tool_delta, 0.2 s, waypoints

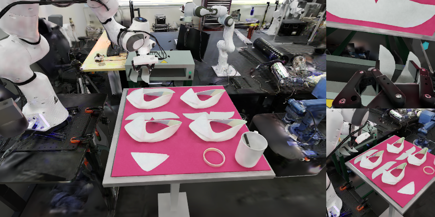R -125 539 1031, -4 97 24, -98 0 -18, 61. Camera 632, 0 63 78, 100 0 0

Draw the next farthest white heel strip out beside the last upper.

R495488521503499499501
